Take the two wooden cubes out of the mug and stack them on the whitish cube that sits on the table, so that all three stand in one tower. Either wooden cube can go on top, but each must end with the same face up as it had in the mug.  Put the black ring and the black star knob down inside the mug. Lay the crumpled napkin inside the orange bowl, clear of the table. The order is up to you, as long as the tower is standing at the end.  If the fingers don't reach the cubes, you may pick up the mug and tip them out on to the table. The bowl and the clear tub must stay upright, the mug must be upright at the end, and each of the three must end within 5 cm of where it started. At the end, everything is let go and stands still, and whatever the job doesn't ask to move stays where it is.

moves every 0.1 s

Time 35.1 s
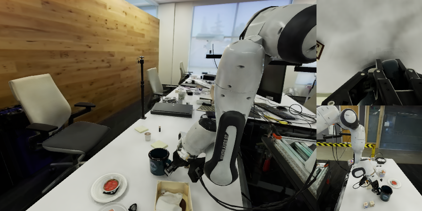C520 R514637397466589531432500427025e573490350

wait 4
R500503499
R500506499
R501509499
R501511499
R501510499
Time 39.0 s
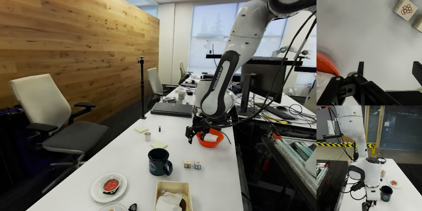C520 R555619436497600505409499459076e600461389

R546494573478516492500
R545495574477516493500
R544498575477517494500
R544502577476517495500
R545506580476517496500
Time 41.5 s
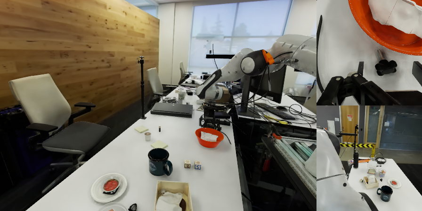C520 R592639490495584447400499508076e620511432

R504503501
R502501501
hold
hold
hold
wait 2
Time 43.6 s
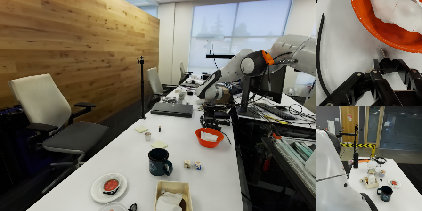C520 R593639491496585447400500507033e620511432

R500501498500500500467
R500500499500500500467
R500500499
R500500499
R500500499
R500500499
R502494506
R503487513
R499473526502500500490
R493461536504499500490
R470454536511496500490
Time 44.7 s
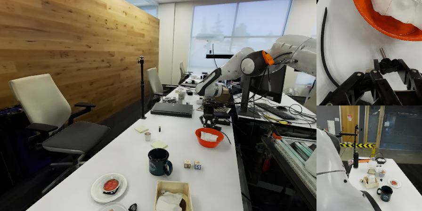C520 R592634498497587451400500506033e619510431

R450451532517492500490
R434453508520487500490
R425454487520483500490
R429459457516480500490
R438462438513478500490
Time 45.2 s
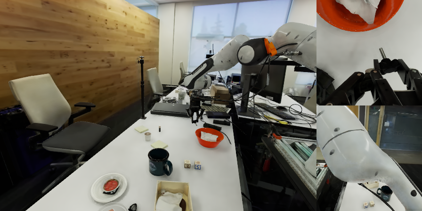C520 R564620500502596473401499488033e607497423

R448466427510478501490
R455468423509478502490
R458471420507479503490
R458474418506479503490
R458479416506481504490
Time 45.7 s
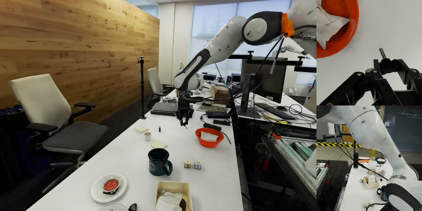C520 R541613474506599486407501463033e597480406

R458483415505482504490
R459487415505484504490
R460489416504486504490
R459490418505487504490
R458490419505488503490
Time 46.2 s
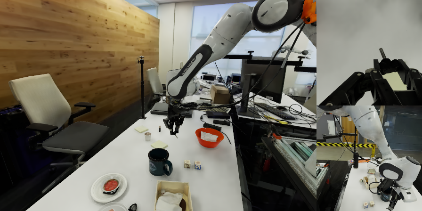C520 R522613443504600493416500445033e591472391

R457490420505488503490
R456490421504488504490e493487467
R460490429504489504490e495490472
R465491438504490503490
R475491455503493503490
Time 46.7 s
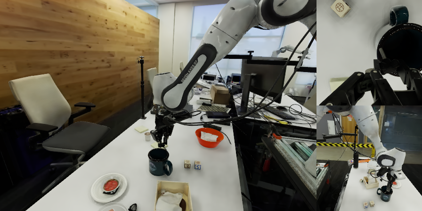C520 R506613414502600498425501433033e586470379

R482491468502495502490
R490492484501497502490
R496492494
R498492500
R499492501
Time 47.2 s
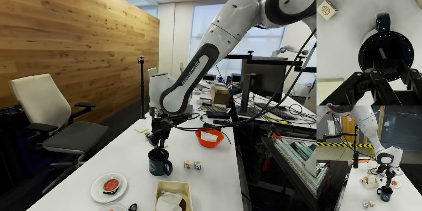C520 R502612408501600500428501431033e585470376

R499492500
R499492500
R500493500
R501494499
R502496498
R503498498
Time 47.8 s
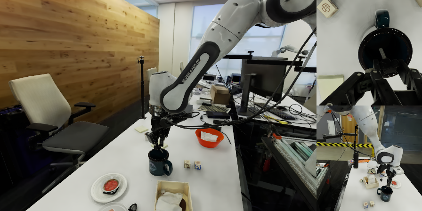C520 R502610408500600500428500431033e586469376

R503500498
R502501498
hold
hold
hold
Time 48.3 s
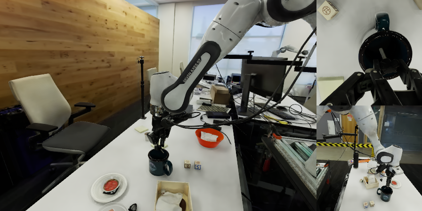C520 R502610408500600500428500431033e586469376

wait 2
R497507502
R495515502
R492529503
R489542504
R489547504
R490548504
R491542503
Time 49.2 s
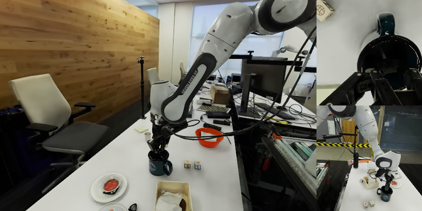C520 R503621407501600500428500431033e582475377

R492535503
R491524503
R490516503
R490510503
R491508503
